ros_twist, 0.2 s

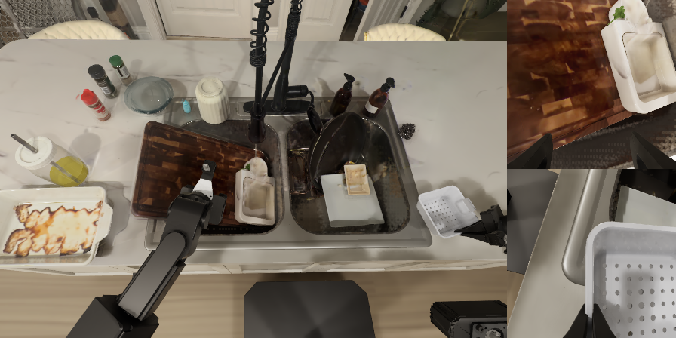R 271 -277 266, 8 56 -82, 93 25 26, 3. L 359 378 300, 49 -8 -87, -26 -96 -6, 56. Camera 132 270 950, 43 -1 -90, -1 -100 1

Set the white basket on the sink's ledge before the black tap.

right_twist: {linear: {x: 0.004, y: -0.003, z: 0.005}, angular: {x: 0.00, y: 0.00, z: 0.00}}
right_gripper: {position: 0.000}
left_twist: {linear: {x: 0.000, y: 0.000, z: 0.000}, angular: {x: 0.00, y: 0.00, z: 0.00}}
left_gripper: {position: 0.056}
